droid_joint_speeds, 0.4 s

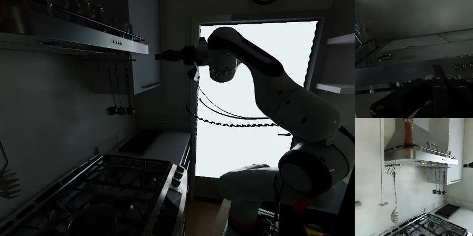R joints -37 -59 12 -126 79 131 -50, 410 37 726, 95 30 -3, -29 94 15, 0. Camera -59 660 694, 49 -82 -30, -86 -51 0

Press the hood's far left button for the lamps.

[-0.02, 0.15, 0.13, 0.53, -0.18, 0.03, 0.08, 1.00]
